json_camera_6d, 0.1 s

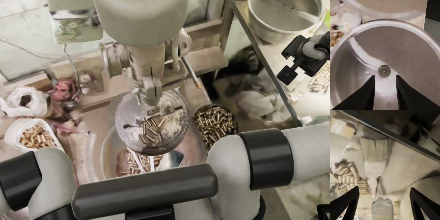R 411 -143 968, 11 19 97, -72 -66 21, 65. L -440 224 998, 41 17 90, 47 80 -37, 27. Camera 1203, 0 -42 -91
{"right": {"position": [0.411, -0.143, 0.968], "rotation": [-0.682, 0.728, -0.063, -0.722, -0.658, 0.215], "gripper": 0.065}, "left": {"position": [-0.440, 0.224, 0.998], "rotation": [0.783, -0.572, -0.245, 0.471, 0.802, -0.367], "gripper": 0.027}}

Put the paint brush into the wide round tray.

{"right": {"position": [0.439, -0.146, 0.986], "rotation": [-0.703, 0.708, -0.072, -0.693, -0.659, 0.291], "gripper": 0.066}, "left": {"position": [-0.440, 0.224, 0.998], "rotation": [0.784, -0.571, -0.246, 0.470, 0.803, -0.365], "gripper": 0.028}}
